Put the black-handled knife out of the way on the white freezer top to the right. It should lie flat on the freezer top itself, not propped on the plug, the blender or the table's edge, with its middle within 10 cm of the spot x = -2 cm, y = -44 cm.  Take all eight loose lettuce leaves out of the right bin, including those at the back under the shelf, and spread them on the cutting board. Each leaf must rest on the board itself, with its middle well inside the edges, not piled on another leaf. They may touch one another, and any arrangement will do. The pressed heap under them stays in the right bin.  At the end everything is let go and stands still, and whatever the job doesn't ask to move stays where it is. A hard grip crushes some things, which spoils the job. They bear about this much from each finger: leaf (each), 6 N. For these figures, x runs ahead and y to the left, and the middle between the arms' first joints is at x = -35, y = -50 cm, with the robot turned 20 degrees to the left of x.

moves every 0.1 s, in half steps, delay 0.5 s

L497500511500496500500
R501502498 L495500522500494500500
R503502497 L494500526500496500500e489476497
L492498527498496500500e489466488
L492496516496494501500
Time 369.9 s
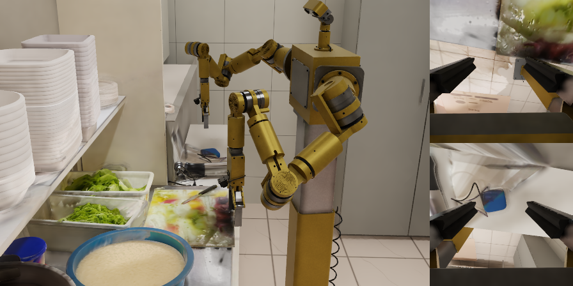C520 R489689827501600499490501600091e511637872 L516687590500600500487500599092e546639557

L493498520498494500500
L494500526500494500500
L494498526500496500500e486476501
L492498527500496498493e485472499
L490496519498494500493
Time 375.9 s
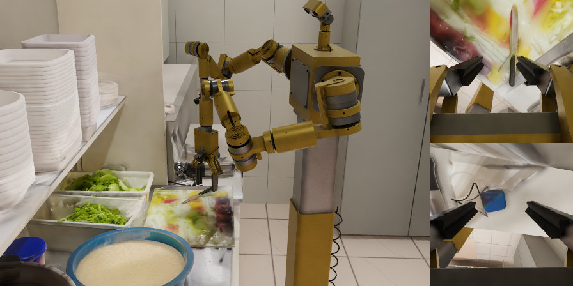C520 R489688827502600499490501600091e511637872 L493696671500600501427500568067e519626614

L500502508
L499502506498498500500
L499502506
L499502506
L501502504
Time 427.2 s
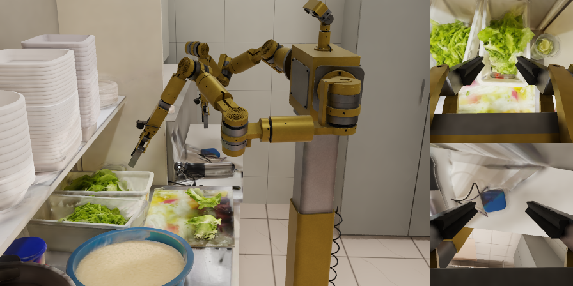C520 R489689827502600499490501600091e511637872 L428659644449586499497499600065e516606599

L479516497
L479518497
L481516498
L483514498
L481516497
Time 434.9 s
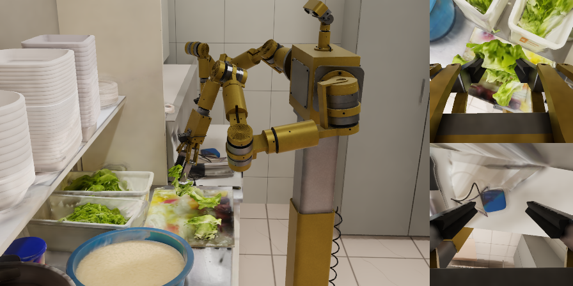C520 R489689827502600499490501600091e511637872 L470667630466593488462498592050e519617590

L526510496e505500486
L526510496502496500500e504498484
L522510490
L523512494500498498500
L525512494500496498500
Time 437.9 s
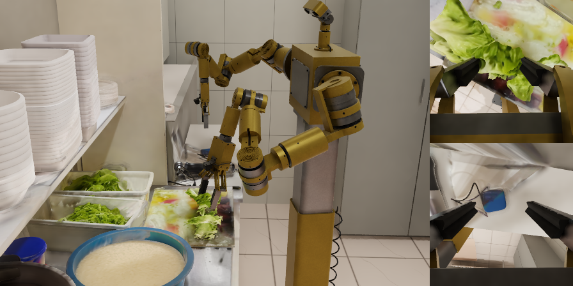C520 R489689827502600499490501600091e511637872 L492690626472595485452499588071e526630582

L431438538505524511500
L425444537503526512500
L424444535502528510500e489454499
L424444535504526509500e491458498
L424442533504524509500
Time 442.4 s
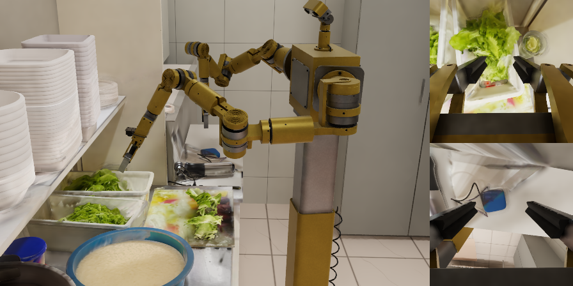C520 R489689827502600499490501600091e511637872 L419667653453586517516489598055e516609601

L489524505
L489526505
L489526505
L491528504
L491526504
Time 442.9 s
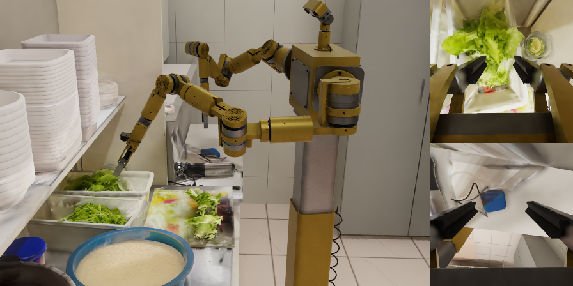C520 R489689827502600499490501600091e511637872 L415672654453586517516489598055e515609605

L495516503
L497518505
L495524505
L497530505
L497530505
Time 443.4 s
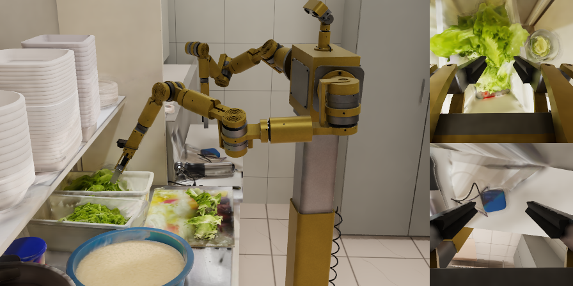C520 R489689827502600499490501600091e511637872 L411679655453586517516489598055e515611610

L497530505
L499520502
L500522502
L500526502
L502522500
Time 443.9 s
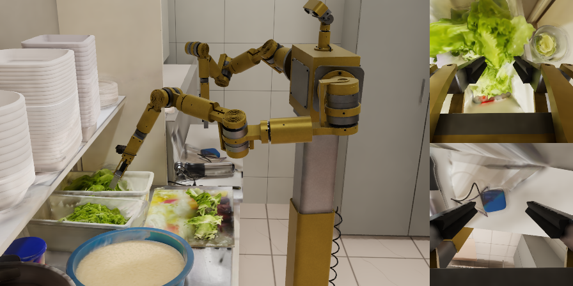C520 R489689827502600499490501600091e511637872 L410685656453586517516489598055e516613613

L501510489
L500502482
L498502476
L500502473
L498506484500500500517
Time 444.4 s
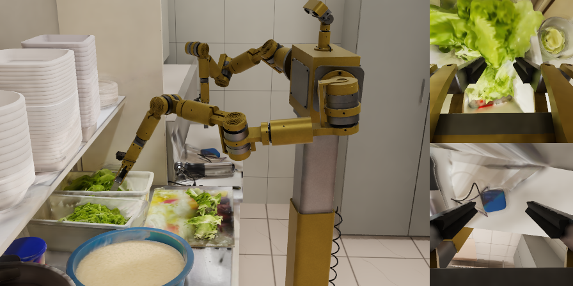C520 R489689827502600499490501600091e511637872 L410691657453587518516489598055e516616614

L495510495500500500517
L498512500500500500511
L500512502
L500514500
L500512500
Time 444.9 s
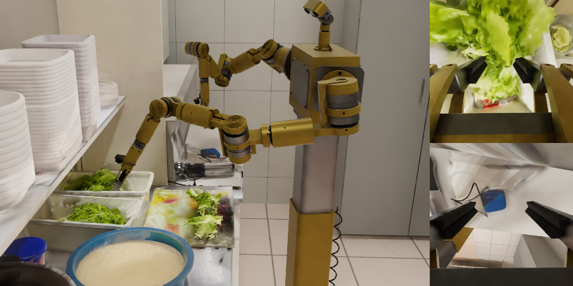C520 R489689827502600499490501600091e511637872 L409692651453587517516489598060e516617611

L502508501498500500478
L500502500498500500478
L500500500500500500485
hold
L500488500
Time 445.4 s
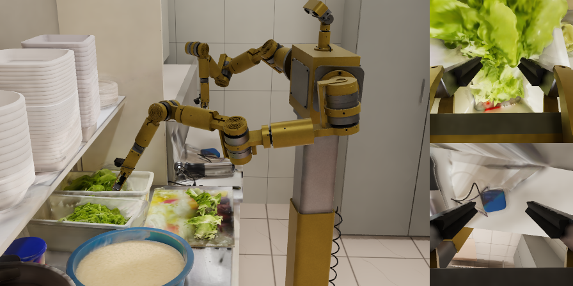C520 R489689827502600499490501600091e511637872 L409695652453586518516489598071e517618611

L500476500
L514454499
L529440499
L546430495
L560424493
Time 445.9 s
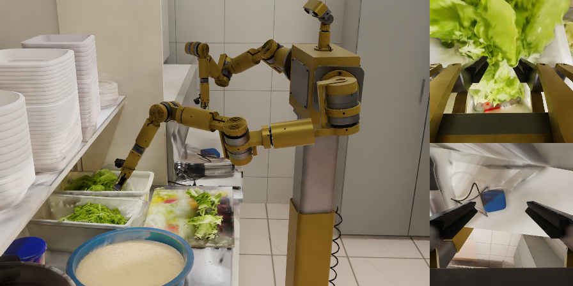C520 R489689827502600499490501600091e511637872 L409695652453587517516490598049e517618610

L564422491
L564422492
L534454496
L504484499
hold
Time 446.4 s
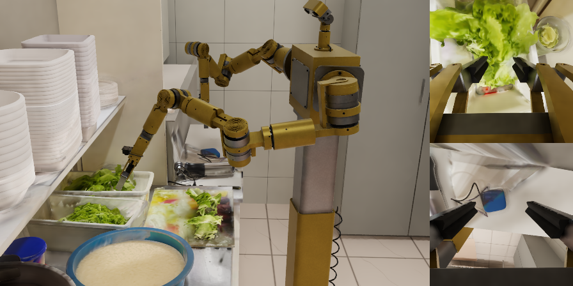C520 R489689827502600499490501600091e511637872 L420679652453587517516489598049e517616601

hold
hold
hold
L511500503
L524500506498498499500
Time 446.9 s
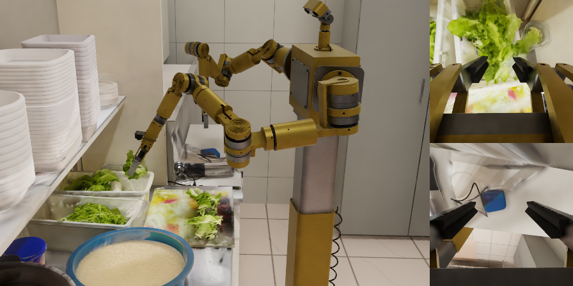C520 R489689827502600499490501600091e511637872 L428669652453586517516489598049e518614593

L527502508
L525500510498498499500
L520500507
L520500507
L525500508500498498500
L527500508
L525500508498498499500
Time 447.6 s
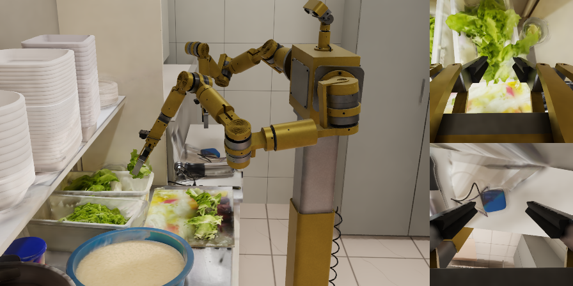C520 R489689827502600499490501600091e511637872 L433669653453587515514490599049e518615593

L527502508
L527500510498498500500
L527500510
L521500509498500499500
L520502507
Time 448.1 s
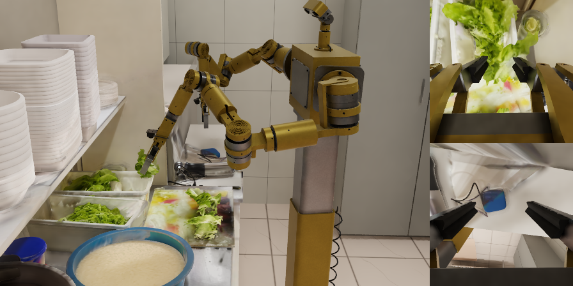C520 R489689827502600499490501600091e511637872 L439669655454588513512491599049e518615593

L523502509498498499500
L525504508
L526504512
L527506510498498499500
L527506508
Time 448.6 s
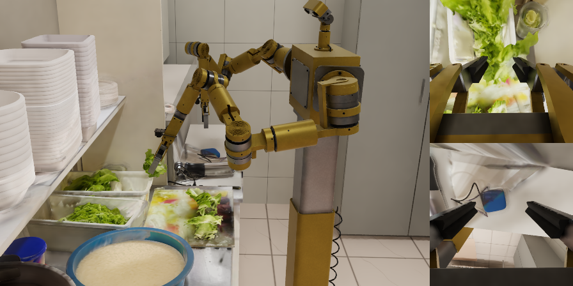C520 R489689827502600499490501600091e511637872 L446669657455589511510493599049e518616594

L528502512498498500500
L520502507
L518506508
L523508509
L527510510500500498500
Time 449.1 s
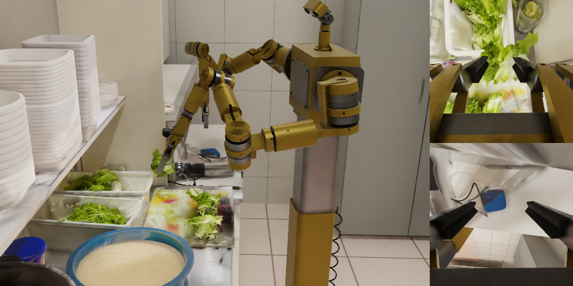C520 R489689827502600499490501600091e511637872 L453670659456589508508495600049e518617596

L527510508
L525508508
L525510508498498499500
L527510510
L521506509
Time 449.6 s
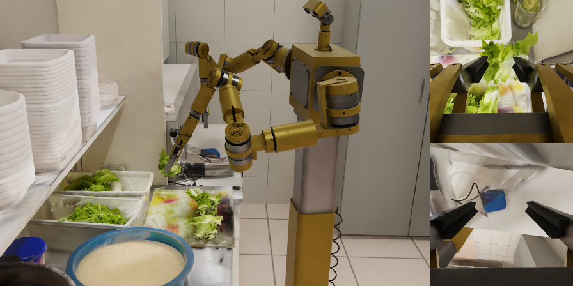C520 R489689827502600499490501600091e511637872 L459672661456589507507495600049e518619597

L518508508
L522510507
L527512508
L527512508500498498500
L525512508
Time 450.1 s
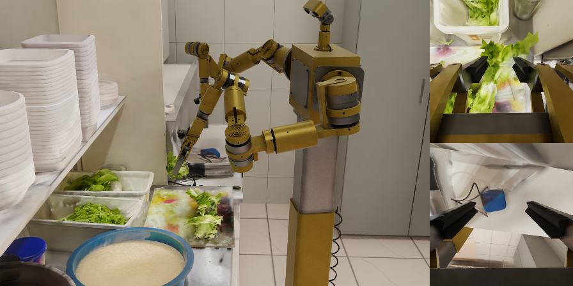C520 R489689827502600499490501600091e511637872 L465674663457590506506496600049e518620599

L525510510
L527512510
L520508507
L520508507498500500500e504518517
L522510507e505520521
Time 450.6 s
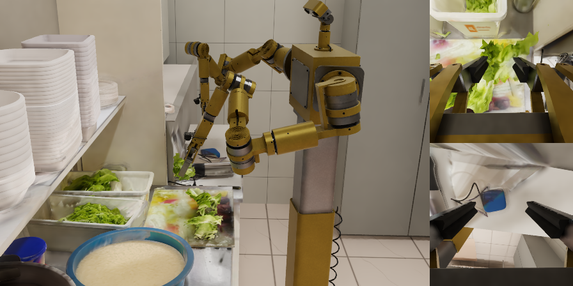C520 R489689827502600499490501600091e511637872 L471676664457590505505496600049e518623601

L528514514
L527512510500500498500
L527512508
L525512510500498498500
L525512508
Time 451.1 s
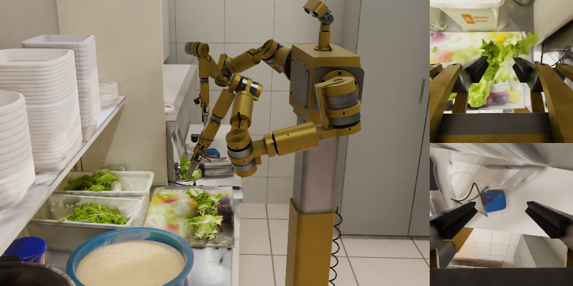C520 R489689827502600499490501600091e511637872 L477679666457590504504498600049e519626604

L520508507
L518512506e509522518
L518518508498500500500e511528520
L525522510
L523520509
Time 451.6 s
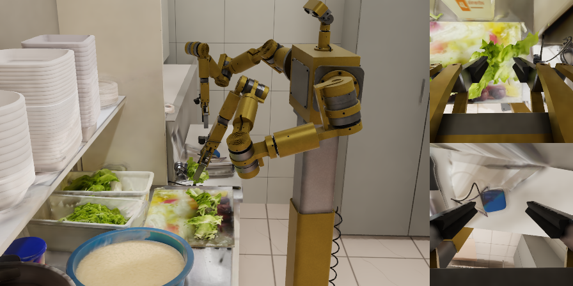C520 R489689827502600499490501600091e511637872 L484682669458591503503498600049e520630608

L520520507500500498500
L522522507
L518518506e513524518
L511522503e513528511
L509528504
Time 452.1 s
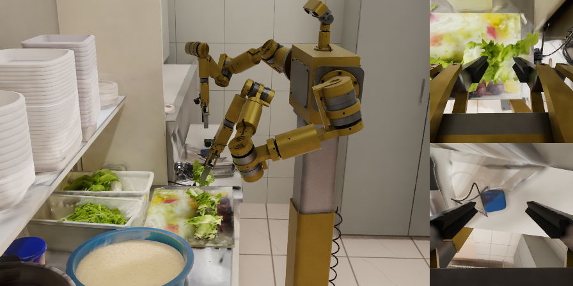C520 R489689827502600499490501600091e511637872 L488686670458591502503499600049e522634611

L506530501
L504530499
L504530499
L504522499e514522505
L504520499e514522507
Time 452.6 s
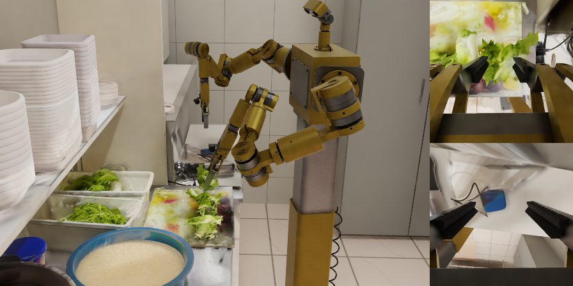C520 R489689827502600499490501600091e511637872 L492692671458591502502499600049e525640612

L505522503
L502514500498498499523
L501504498498498500523
L500498502500500500515
hold
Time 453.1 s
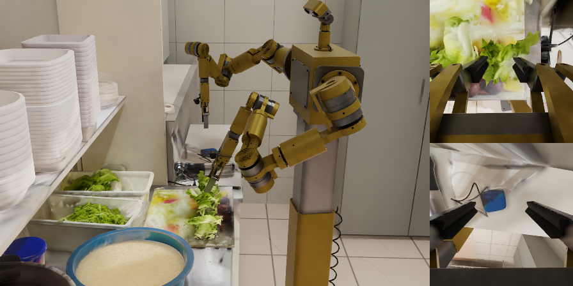C520 R489689827502600499490501600091e511637872 L493698671458591502502499600049e527644611

L498482500e505506511
L500466500e500500518
L503446505
L501430504
L464430488502500508500
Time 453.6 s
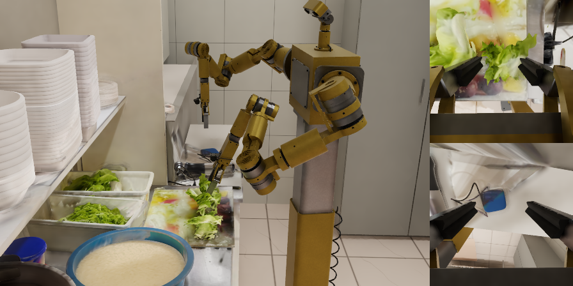C520 R489689827502600499490501600091e511637872 L493700671459591501502500600071e528645612

L429436472501500514500
L418440458502498516500
L419440456502496516500
L421442454499496515500
L419442454499496515500
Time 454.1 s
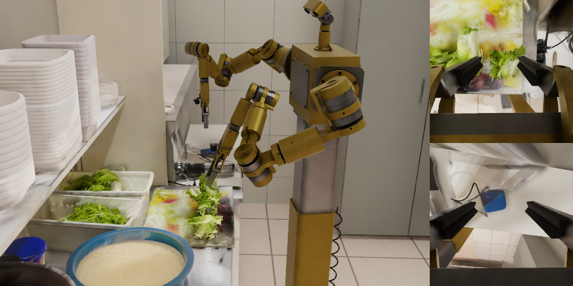C520 R489689827502600499490501600091e511637872 L493688670458591500502500600071e526641616

L419442454499496515500
L419440454499496515500
L421440454500496516500
L421440456500496516500e498480467
L421442456501496514500
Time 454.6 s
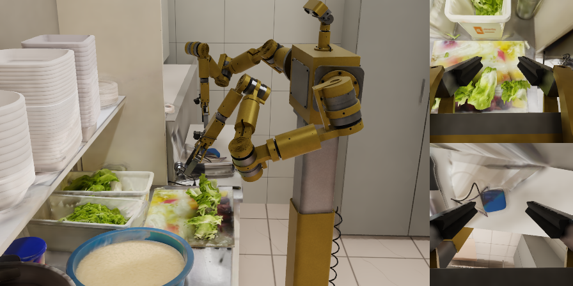C520 R489689827502600499490501600091e511637872 L470671660445584501501500600071e521632606

L422444458501496514500
L455466470500498508500
L491490488
hold
hold
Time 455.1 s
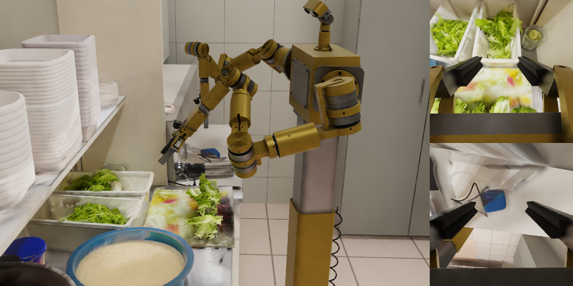C520 R489689827502600499490501600091e511637872 L451657650435576499499500600071e519626598

hold
L487504499500500500483
L477510499500500500483
L477512497500500500489
L476512496
L483510496
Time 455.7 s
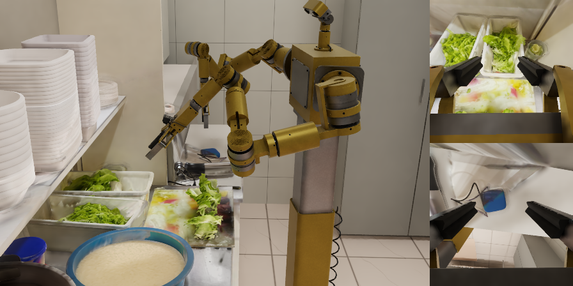C520 R489689827502600499490501600091e511637872 L443651645431572499497499600071e519623593

L483510496
L477512497
L474512496
L477512497
L477512497
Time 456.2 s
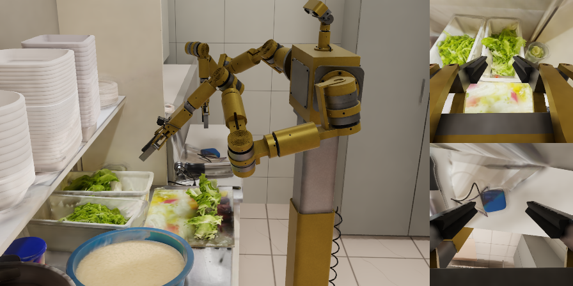C520 R489689827502600499490501600091e511637872 L437653645431572499498499600053e520623593

L475514498
L475514498
L485508498
L485508498
L479510499
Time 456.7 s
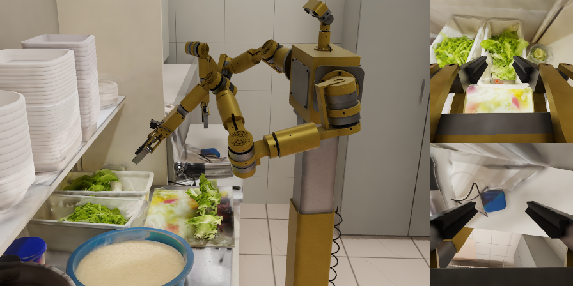C520 R489689827502600499490501600091e511637872 L431656645431572499498499600053e520623593

L477512497
L475512498
L475512498
L475512498
L477512497
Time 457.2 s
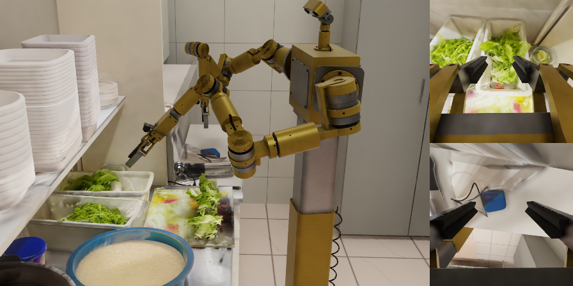C520 R489689827502600499490501600091e511637872 L425659644431572499498499600053e520623594

L485508498
L485508498
L479510499
L475510500
L475512500
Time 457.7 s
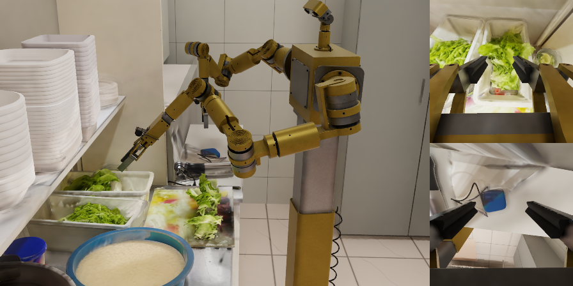C520 R489689827502600499490501600091e511637872 L418662643431572499498499600053e519623595

L475512498
L475512498
L475510498
L485506499
L485506499
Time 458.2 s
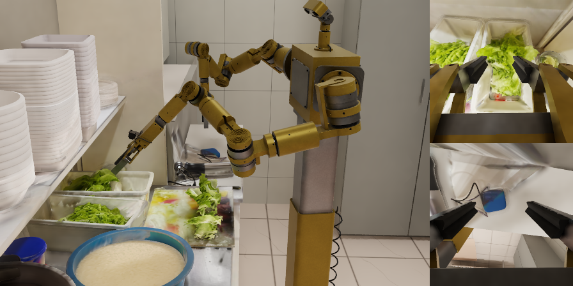C520 R489689827502600499490501600091e511637872 L413664643431572499498499600053e519623597

L479510499
L477512497
L475512498
L475512498
L475512500
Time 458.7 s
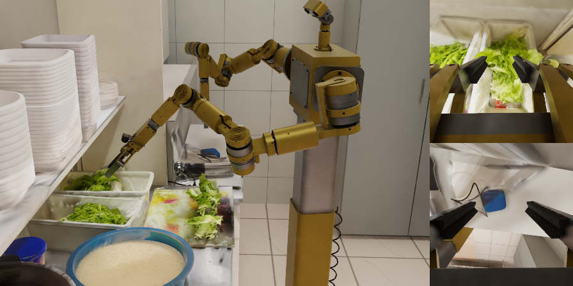C520 R489689827502600499490501600091e511637872 L407667642431572499498499600053e518622599

L475512500
L485506499
L487508499
L481516498
L481520497
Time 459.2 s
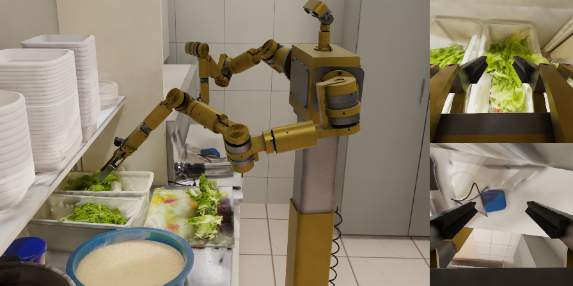C520 R489689827502600499490501600091e511637872 L400671641431572499498499600053e518621603

L481518497
L481518497
L487512499
L496516501
L500524502
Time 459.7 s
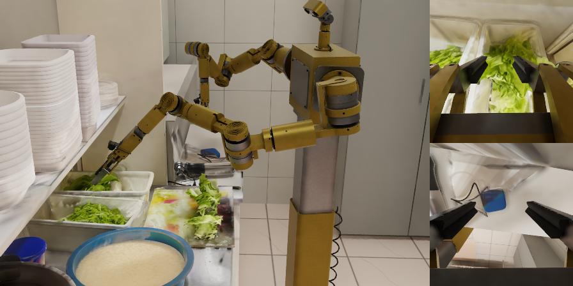C520 R489689827502600499490501600091e511637872 L395674641431572499498499600053e517620607

L499520502500498500517
L496514501500498500517
L497506503500500500511
hold
L502498501500500500491
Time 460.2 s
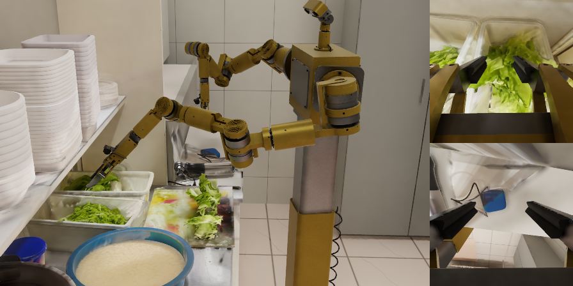C520 R489689827502600499490501600091e511637872 L392678641431572499498499600053e517620610

L504498499500500500491
L502510500500500500493
L500522498
L500524500
L502518500
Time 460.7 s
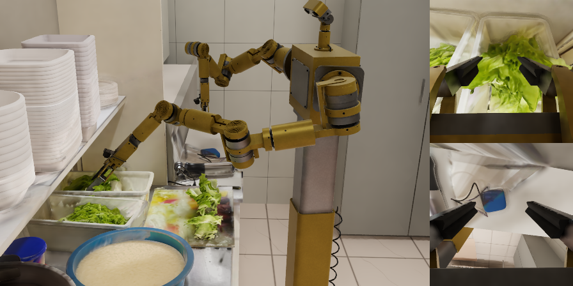C520 R489689827502600499490501600091e511637872 L392680641431572498497499600068e517621612

L502510501500500498490
L502504500500500498490
L500500500500500500494
hold
L500488500
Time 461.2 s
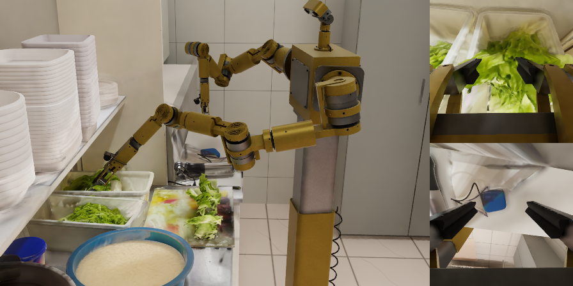C520 R489689827502600499490501600091e511637872 L392684641431572498497500600060e518623612

L500476502
L516460500
L537450499
L559444496
L577444495
